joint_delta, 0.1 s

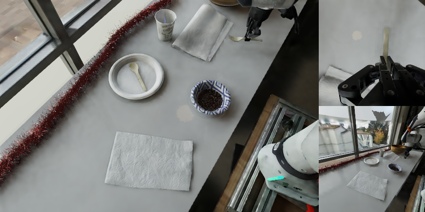R joints -24 18 -28 -131 16 145 -94, 311 -420 50, -2 2 -100, -50 87 2, 10. Camera 260 346 735, 25 -37 -90, -84 -55 0

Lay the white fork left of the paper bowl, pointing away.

R548444491439471529592490
